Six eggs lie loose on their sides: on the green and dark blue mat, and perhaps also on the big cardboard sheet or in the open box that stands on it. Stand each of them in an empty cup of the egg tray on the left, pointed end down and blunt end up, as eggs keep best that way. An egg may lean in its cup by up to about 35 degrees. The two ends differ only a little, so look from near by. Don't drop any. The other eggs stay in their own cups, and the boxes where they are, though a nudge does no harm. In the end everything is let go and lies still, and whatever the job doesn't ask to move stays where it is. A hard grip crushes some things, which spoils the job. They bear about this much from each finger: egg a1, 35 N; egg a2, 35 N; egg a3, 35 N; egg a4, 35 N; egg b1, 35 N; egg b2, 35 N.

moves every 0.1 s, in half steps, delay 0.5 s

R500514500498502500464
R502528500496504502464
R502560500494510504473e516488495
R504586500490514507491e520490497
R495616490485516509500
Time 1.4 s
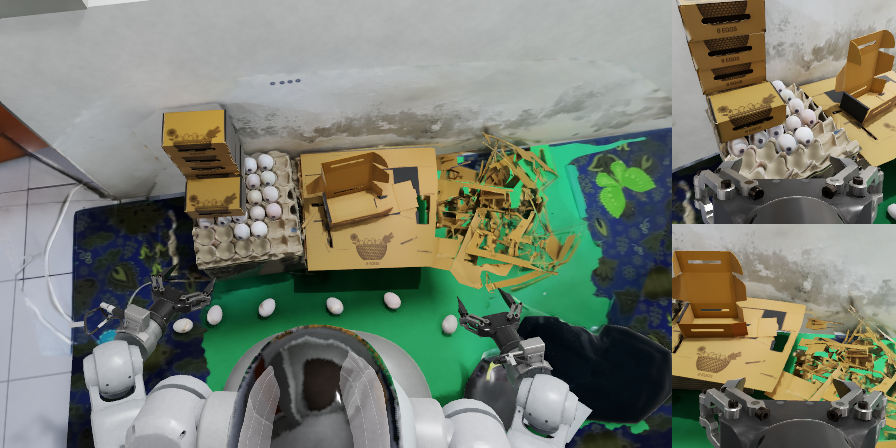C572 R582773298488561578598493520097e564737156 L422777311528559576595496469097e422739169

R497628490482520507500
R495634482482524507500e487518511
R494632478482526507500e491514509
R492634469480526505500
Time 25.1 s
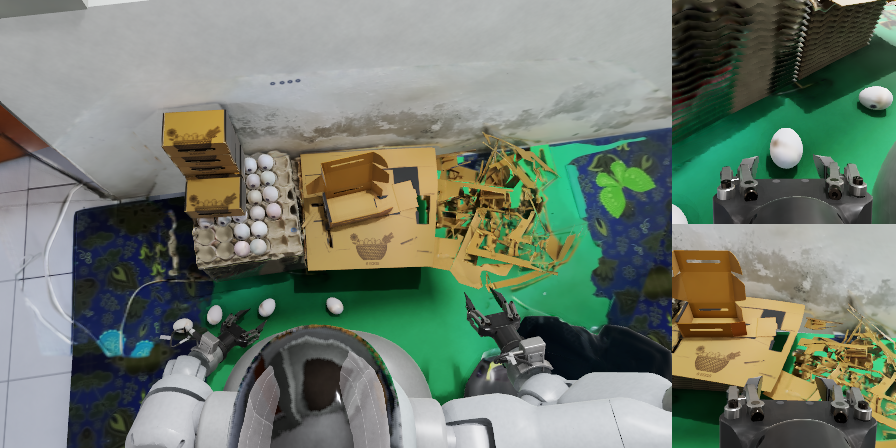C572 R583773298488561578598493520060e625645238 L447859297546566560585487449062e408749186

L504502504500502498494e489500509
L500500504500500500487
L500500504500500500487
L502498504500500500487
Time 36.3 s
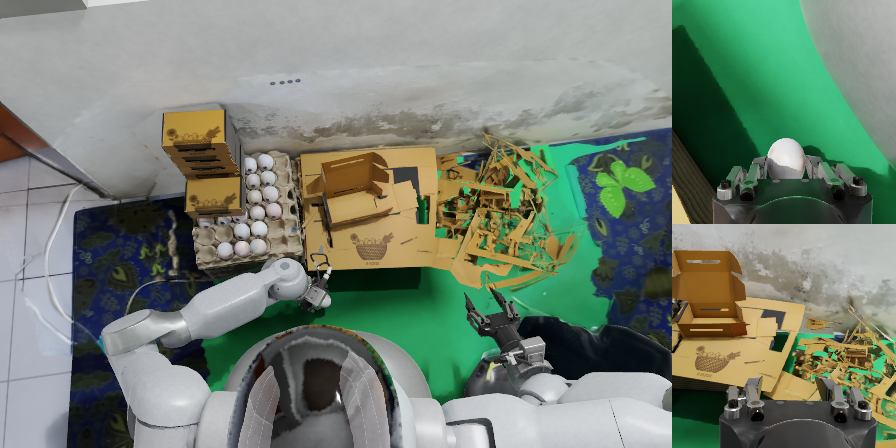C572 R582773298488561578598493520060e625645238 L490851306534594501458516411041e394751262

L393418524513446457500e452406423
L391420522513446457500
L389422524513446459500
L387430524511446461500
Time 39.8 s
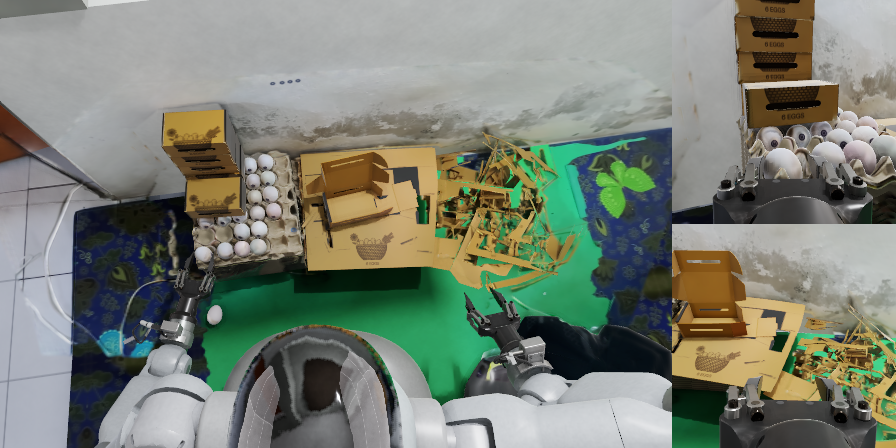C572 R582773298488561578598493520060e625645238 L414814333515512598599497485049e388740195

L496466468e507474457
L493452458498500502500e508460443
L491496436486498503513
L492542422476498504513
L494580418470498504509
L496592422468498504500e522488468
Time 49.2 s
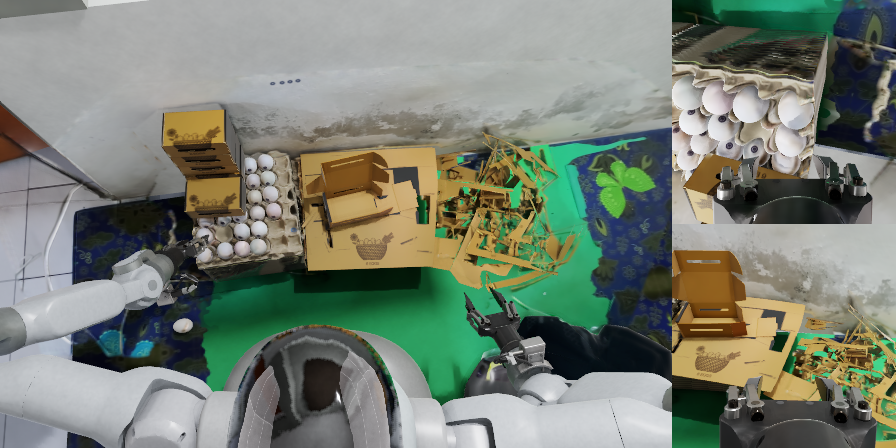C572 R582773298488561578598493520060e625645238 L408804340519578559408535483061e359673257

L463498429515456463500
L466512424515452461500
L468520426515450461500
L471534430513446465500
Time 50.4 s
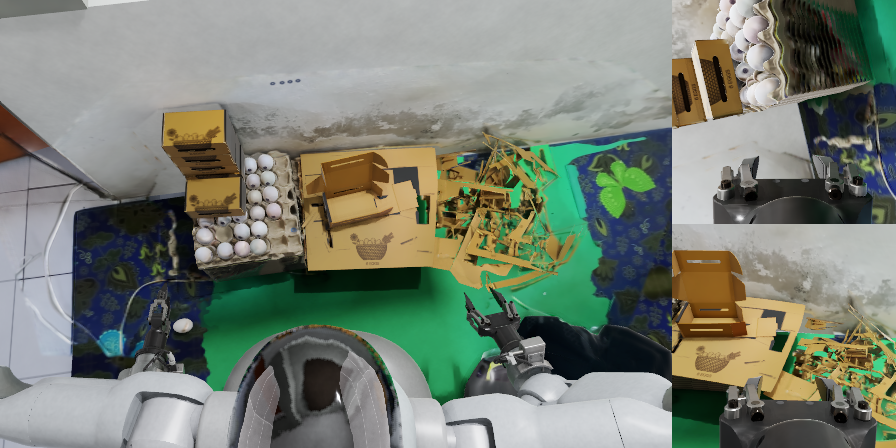C572 R582773298488561578598493520060e625645238 L392810303493543590493590456061e356696239

L523594492473462486500e528564586
L526588498467472492500
L526586496462478495500
L516578501454492501500
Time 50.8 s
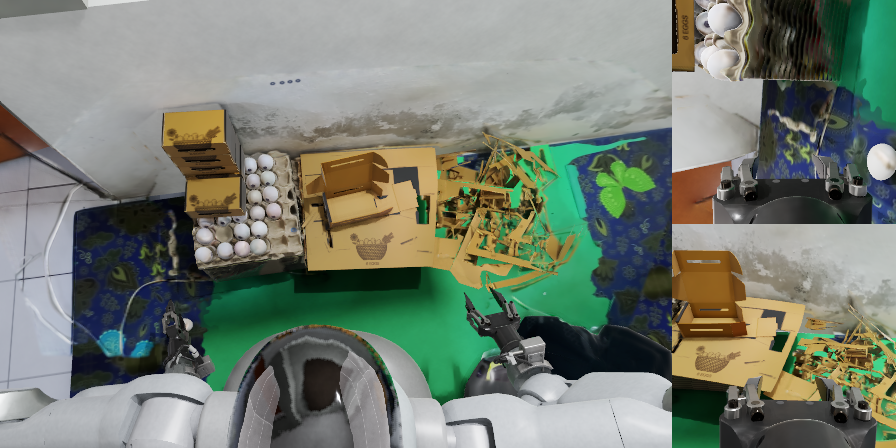C572 R582773298488561578598493520060e625645238 L393828296468556577525583450061e361715231

L510576497446502506500
L494550500445518512500e603450727
L479526510447530516500e632432717
L464496507445534518500e650414689
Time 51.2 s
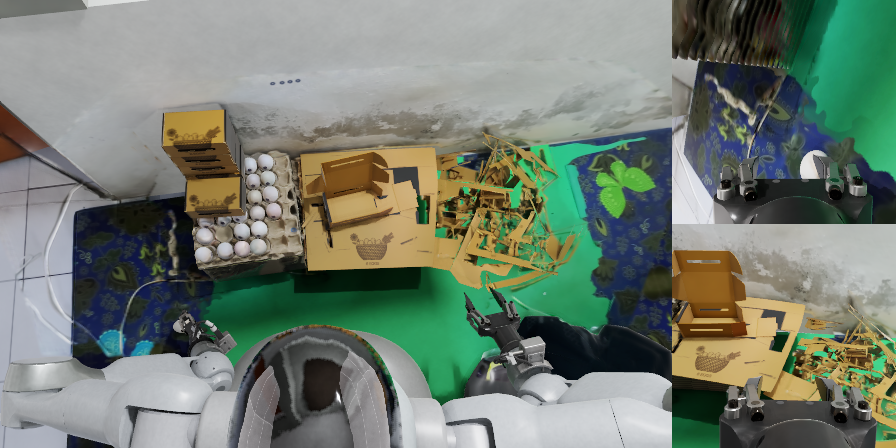C572 R582773298488561578598493520060e625645238 L398848291456575550547566442061e368726248

L459472521451534518500
L467464518459528517500
L473462512463522517500
L483470513475514514500e624466547
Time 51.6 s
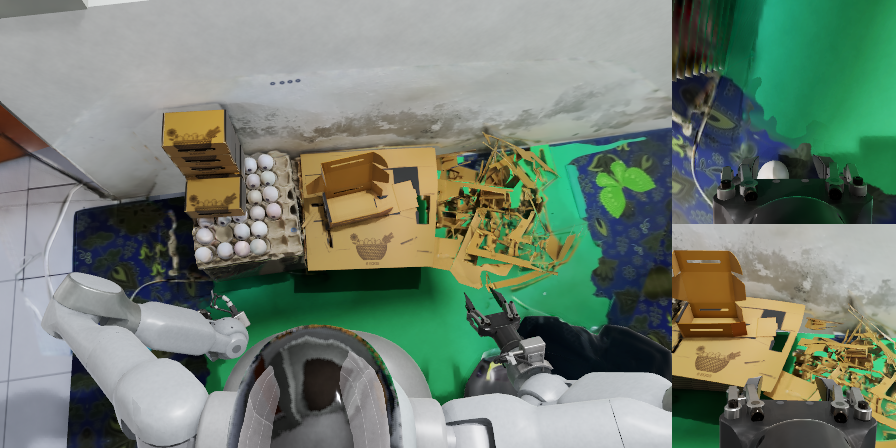C572 R582773298488561578598493520060e625645238 L403861287456588519544540420061e384723284

L485478517485510511500e592480527
L491488509492506507500
L495494508
L496498504
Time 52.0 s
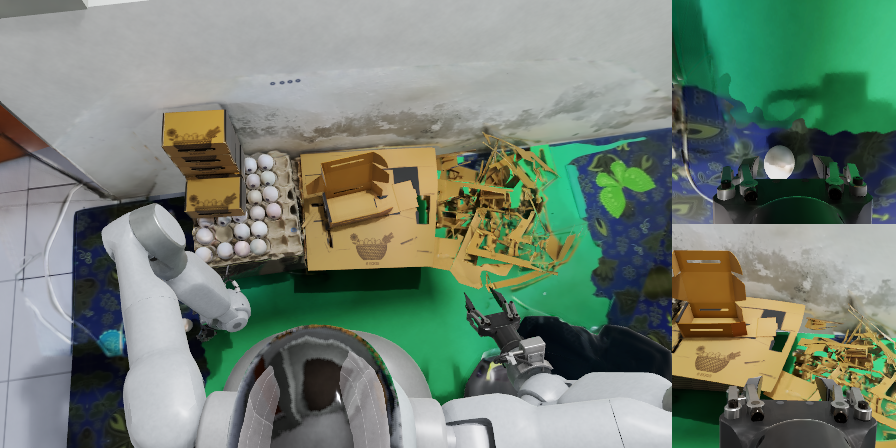C572 R582773298488561578598493520060e625645238 L398857287449586497523511403061e412709313

L498498504
L496498502
L496498502
hold
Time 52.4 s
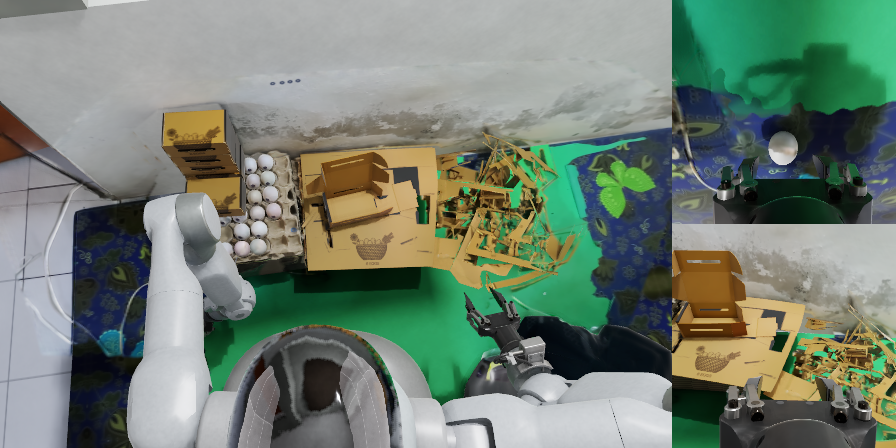C572 R582773298488561578598493520060e625645238 L396853289443582492517502401061e429705318

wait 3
L496510498
L490522499500502500500
L478540496e530536494
L469550492500502500500e531546492
L468546496
L470538496
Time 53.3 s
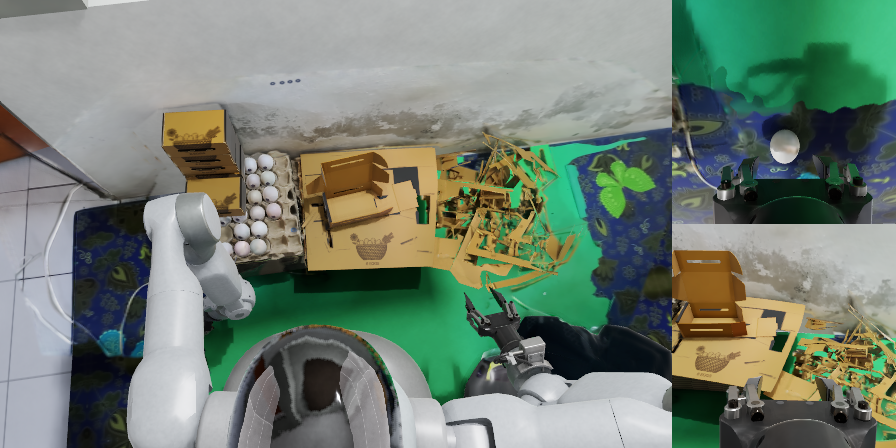C572 R582773298488561578598493520060e625645238 L396853289443582492517502401061e429706318

L482526499
L486516499
L494508498500500500494
L496504496500500500494
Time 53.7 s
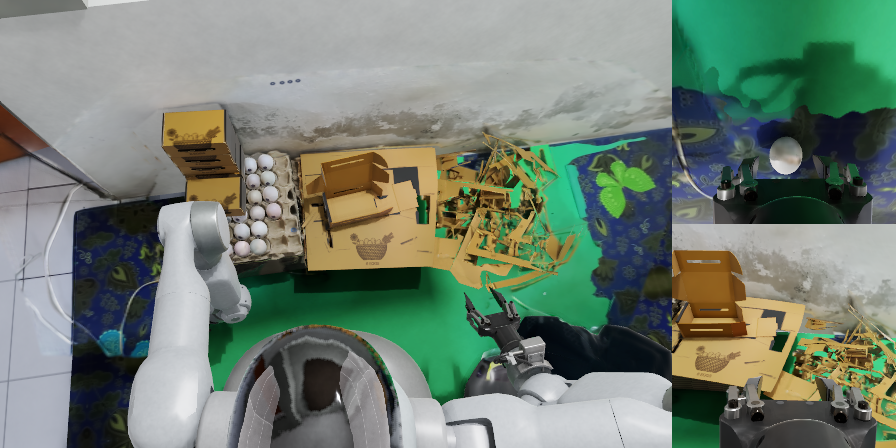C572 R582773298488561578598493520060e625645238 L391861289443582493515503401061e433712317

L498504496500500498487
L498502496500500498487
L498500496500500500487
L498500496498500500487
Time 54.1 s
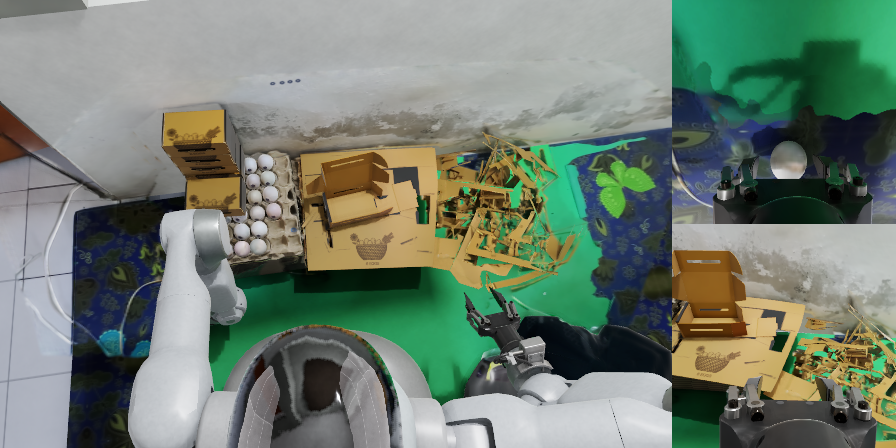C572 R582773298488561578598493520060e625645238 L388865289443582494515503401060e432716315

L500502498500500500490
L500502498500500500493
L500502498500500500494
L500500498500500500494
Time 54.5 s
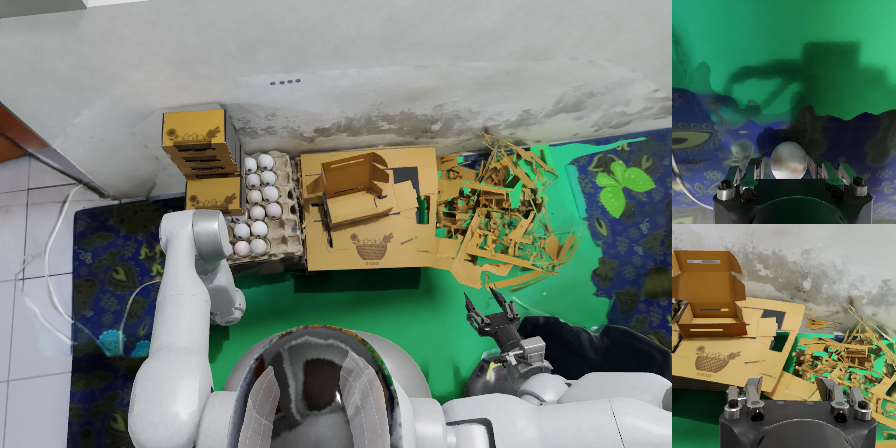C572 R582773298488561578598493520060e625645238 L388866289443582494515503401045e432717315

L500500498500500500504
L502488498
L504476500
L517450509513486489500
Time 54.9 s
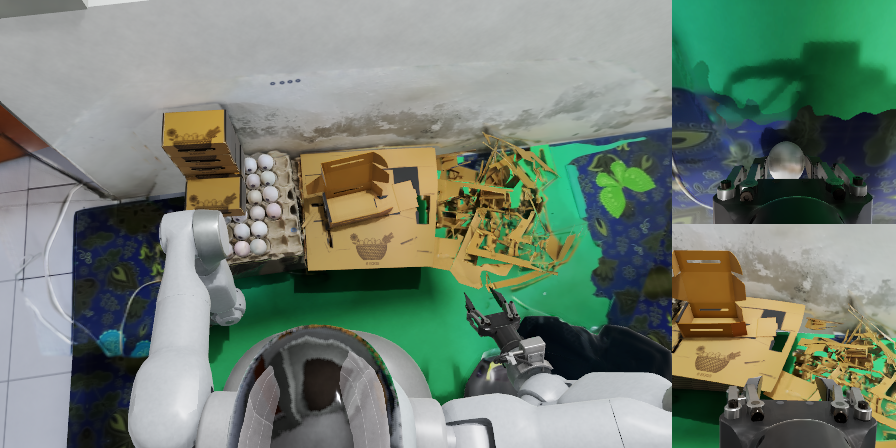C572 R582773298488561578598493520060e625645238 L388866288443582494515503401040e432717315

L527432518527474480500
L544410529536462473500
L567400535542458469500
L574392547546456467500e400374473
L573392543544456467500
